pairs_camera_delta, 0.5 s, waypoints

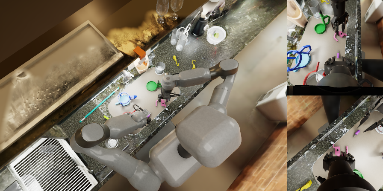R 155 51 1298, 1 44 90, -100 2 0, 48. L 30 160 1237, 22 2 97, 76 62 -19, 37. Camera 1272, 0 -29 -96

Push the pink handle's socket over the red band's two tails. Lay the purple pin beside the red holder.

R: position x=-1 y=+1 z=-1 rotation rx=+0.0 ry=+0.0 rz=-0.1 | L: position x=+3 y=+1 z=+17 rotation rx=+0.2 ry=-0.2 rz=+0.0 grip=-1
